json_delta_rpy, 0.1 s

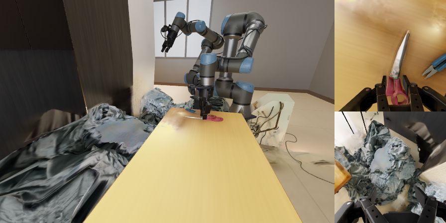R 371 -296 979, 50 -1 -87, 0 -100 1, 88. L 390 314 649, 0 0 -100, -34 -94 0, 40. Camera 874 908 975, -37 -85 -38, -91 40 0

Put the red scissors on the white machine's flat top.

{"left": {"position": {"x": 0.5, "y": 0.2, "z": -1.2}}}
